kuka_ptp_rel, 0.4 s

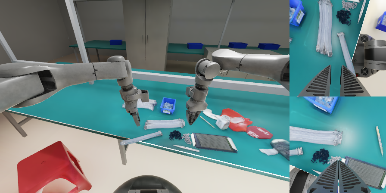R joints 18 -47 -97 -74 156 -71 -63, 380 -251 94, 0 0 -100, 16 -99 0, 0. L joints -10 35 88 -95 -17 59 -67, 388 58 93, 0 -19 -98, -100 -3 0, 29. Base. Camera -115 24 604, 84 -1 -55, -1 -100 0

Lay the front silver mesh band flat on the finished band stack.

L: GRIP(30.2)
SET_base({forward 18.0, left -4.9, turn_left 0.62})
